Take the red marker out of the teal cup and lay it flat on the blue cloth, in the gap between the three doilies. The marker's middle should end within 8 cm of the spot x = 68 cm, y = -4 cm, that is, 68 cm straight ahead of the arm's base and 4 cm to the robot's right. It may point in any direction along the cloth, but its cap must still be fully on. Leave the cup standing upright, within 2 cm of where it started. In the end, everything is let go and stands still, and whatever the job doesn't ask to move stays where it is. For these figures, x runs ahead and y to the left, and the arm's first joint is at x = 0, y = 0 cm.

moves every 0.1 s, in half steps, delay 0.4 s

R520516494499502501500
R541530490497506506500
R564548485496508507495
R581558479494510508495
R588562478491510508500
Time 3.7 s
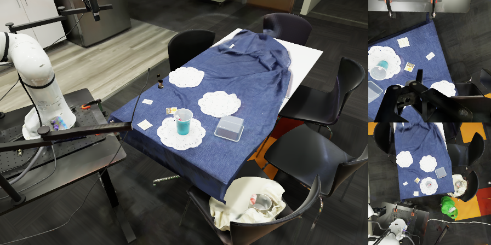C543 R411597507502599516446488583088e315552427

R589562476491508508500
R591562475491508508500
R591560475491508508500
R571540481494504506500
R571538481494504506492
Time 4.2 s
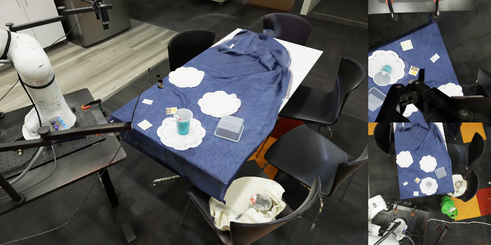C543 R420605506497599513451487586083e321547431

R576538481494504506492
R585544478493506507494
R569534479493504504500
R574540481493504504495
R578542479493504504495
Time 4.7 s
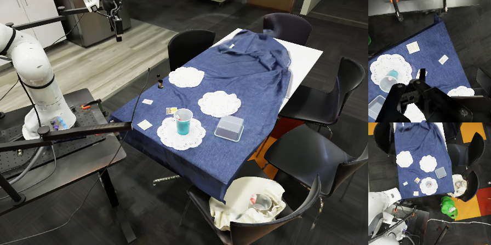C543 R432616503492599510457487589078e332539439

R586550476493506507500
R569536479494504506500
R574542478493504507500
R576544478493504507500
R582550478493504507500
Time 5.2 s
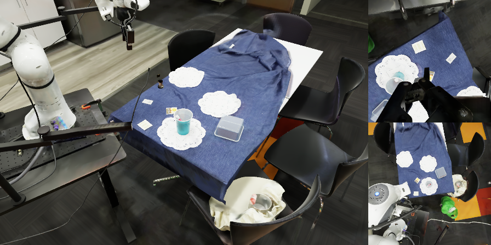C543 R442624500488599508462488592070e343535446

R589556476493506507491
R592562476493506507491
R591560478493506507494
R591562478493506510495
R591562481494508508495
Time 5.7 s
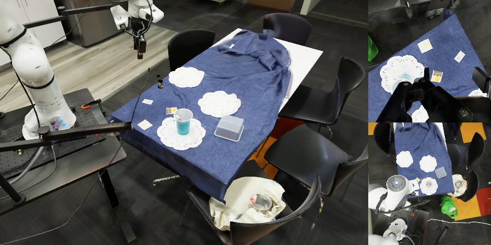C543 R453633497483598505467489594069e357532453

R589560482496508510495
R589562485496508510495
R589564485496508510495
R586562485497508508495
R584564485497508508494
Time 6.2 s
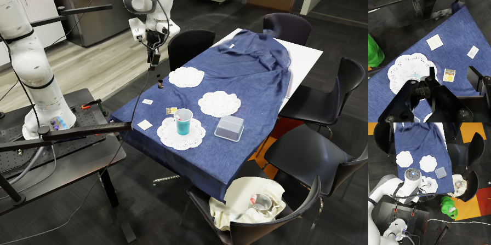C543 R466645493478597501473493596055e374534462

R584566485497508511494
R581562485497506511495
R579566483497506511493
R576568483497508511493
R572564485497508511493
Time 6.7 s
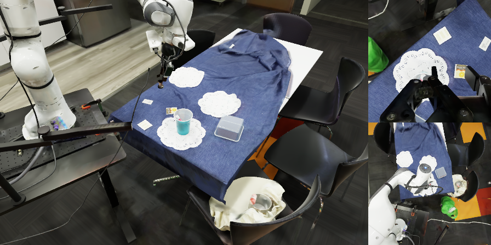C543 R479657490472596499479495598046e392540470

R569566485496508513493
R568570483496508513492
R565568486496508513495
R558572488497508511500
R550566490499508510500
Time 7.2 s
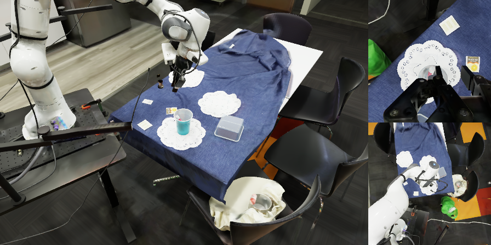C543 R491670486467594497485498599036e408550475

R541558493499506507500
R534548495500506506500
R527534499501504504500
R517524500
R511518503
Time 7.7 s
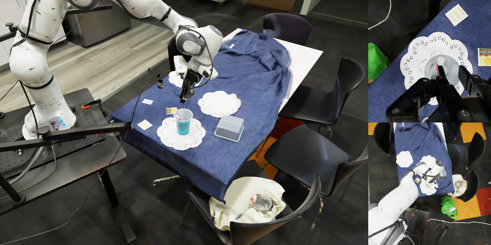C543 R499684483462592495489500599029e420563478

R506514503
R504514504
R504514504
R506516503
R506514503
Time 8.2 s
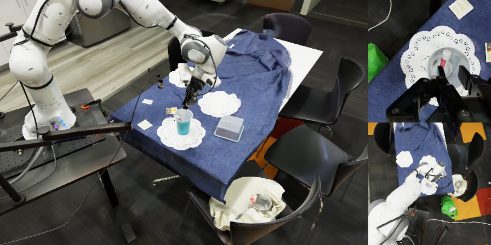C543 R502692482460592495490501599029e425570479

R508510503
R510506504
R511502506
R511500506
R511498506
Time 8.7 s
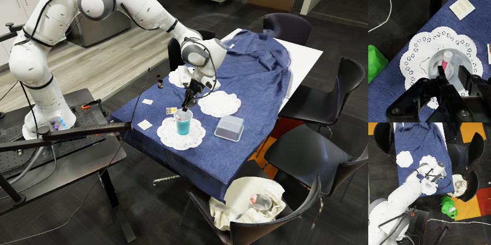C543 R501695482459591495490501600029e426571479

R510498504
R507500501
hold
hold
hold
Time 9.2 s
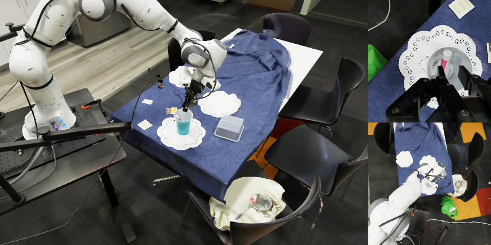C543 R502695482459591496491500600029e427572479

hold
hold
hold
hold
R492526500500498500500
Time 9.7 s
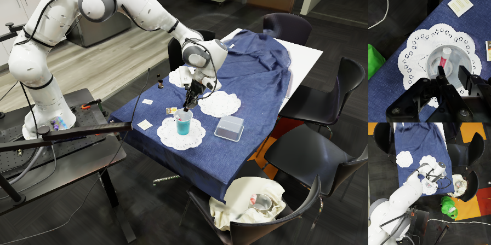C543 R503695482460591497491499600029e427573478

R484554501500494500500
R484552501
R477560500
R476554498499496501500
R479540498
R479536498499496499500
R479530498
R479528498499496499500
R480520497
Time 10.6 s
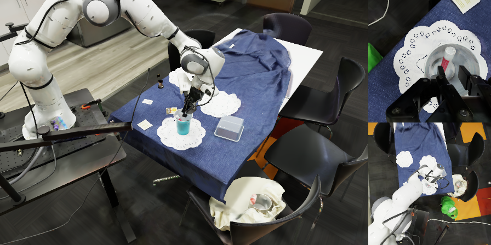C543 R501705483459591496488499599029e429576479

R482516496
R483514497
R483514497
R483512497
R483512497
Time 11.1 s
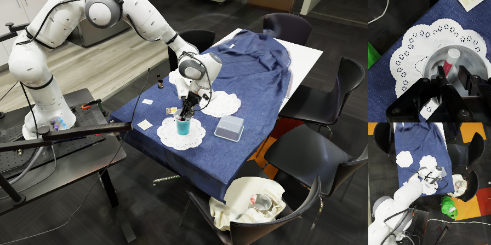C543 R499711483460592495487499599029e430578480

R484510499
R487508499
R487504499
R487502499
R487502499
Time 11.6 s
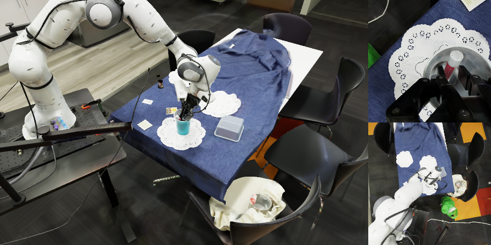C543 R498714482460592495486499599029e430579480

R487500499
R489500500
R489500500
R489500500
R490500499
R490498499499498501495
R490498499499498501495
R492498497499498501495
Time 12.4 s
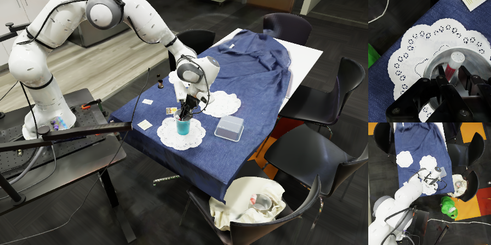C543 R497715482460592495486500599029e430579480

R493498499
R496498496499500501476
R499498496500500500477
R501500496500500500481
R501500499500500500483
